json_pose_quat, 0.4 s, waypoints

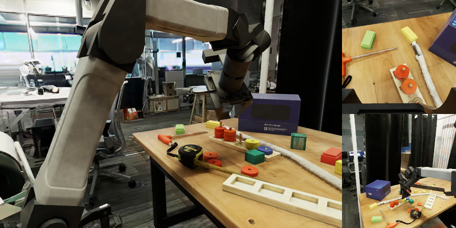R 478 91 99, 40 62 -68, 89 -43 14, 50. Camera 14 -326 234, 54 82 -20, 83 -55 -2
{"arm": {"position": [0.478, 0.091, 0.099], "rotation": [0.157, -0.760, -0.512, -0.368], "gripper": 0.050}}

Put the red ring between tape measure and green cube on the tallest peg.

{"arm": {"position": [0.371, 0.036, 0.061], "rotation": [0.114, -0.833, -0.416, -0.347], "gripper": 0.049}}
